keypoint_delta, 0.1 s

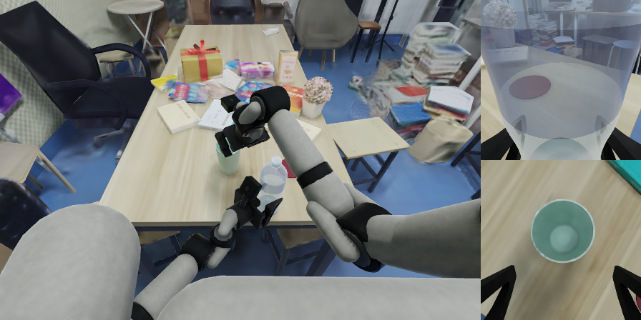R -11 457 514, -28 84 46, 85 0 52, 90. L 85 534 395, 77 9 63, 63 3 -78, 60. Base. Camera 606, 0 71 70, 100 0 0

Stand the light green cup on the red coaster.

R498517506505502500498503494 L488479501494515501513497487 B500500500
